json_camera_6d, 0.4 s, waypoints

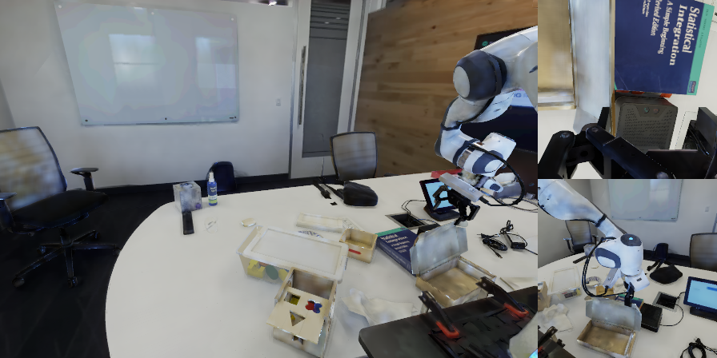R 687 148 1023, -22 83 51, -44 -55 70, 88. Camera 679, 2 -93 -36
{"arm": {"position": [0.687, 0.148, 1.023], "rotation": [-0.869, 0.072, -0.490, -0.443, -0.554, 0.705], "gripper": 0.088}}

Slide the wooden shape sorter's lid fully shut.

{"arm": {"position": [0.697, 0.114, 0.979], "rotation": [-0.868, 0.074, -0.491, -0.446, -0.550, 0.706], "gripper": 0.088}}
